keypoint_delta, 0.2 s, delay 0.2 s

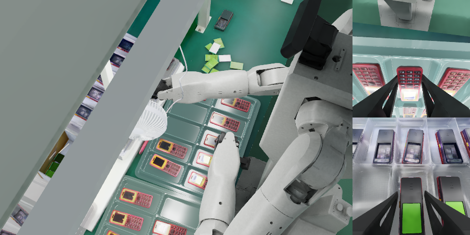R -190 1532 918, -64 68 35, 46 -3 89, 59. L 167 1588 630, -4 100 2, -32 1 -95, 49. Camera 1604, 0 89 46, 100 0 0

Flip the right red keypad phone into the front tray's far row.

R506472501494497486497505495 L500479497511501522500498487
